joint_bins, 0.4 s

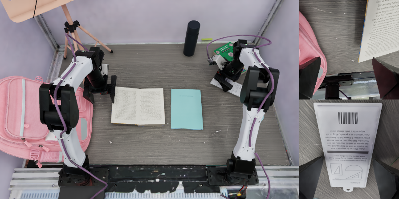R joints -9 135 109 -59 -12 -65, 457 -369 19, 12 19 -97, 84 -54 -1, 85. L joints -8 110 89 -68 5 -9, 322 241 101, -2 -8 -100, 1 -100 8, 86. Camera -170 11 967, 49 2 -87, 0 -100 -2

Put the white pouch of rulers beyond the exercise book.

128 128 127 130 128 128 255 128 128 128 128 128 128 255
